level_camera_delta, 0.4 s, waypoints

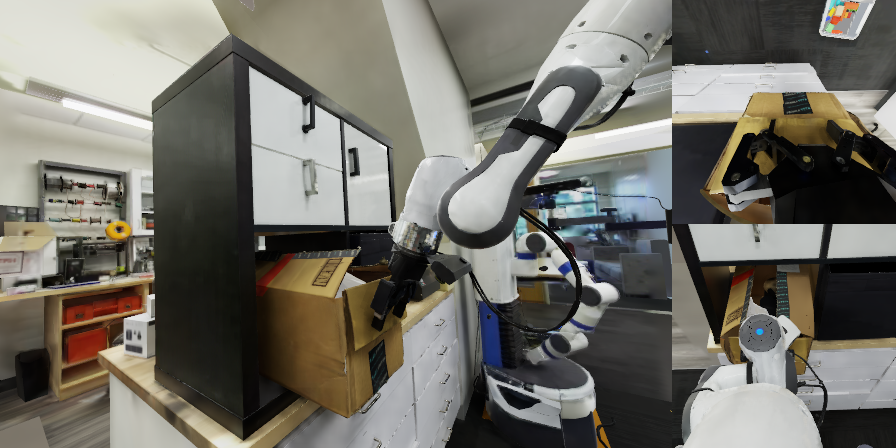R 97 180 551, -31 92 25, -62 0 -79, 88. Camera 356, 0 -6 100, 100 5 0

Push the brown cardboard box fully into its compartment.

R506565494501498501499
